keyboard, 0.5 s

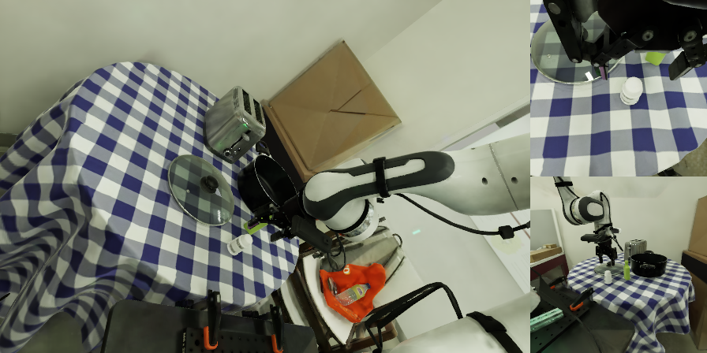R 452 444 488, 0 100 0, 100 0 8, 87. Camera 553, 48 45 75, 68 -73 0

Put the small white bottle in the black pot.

> a1 f40 s1 x17
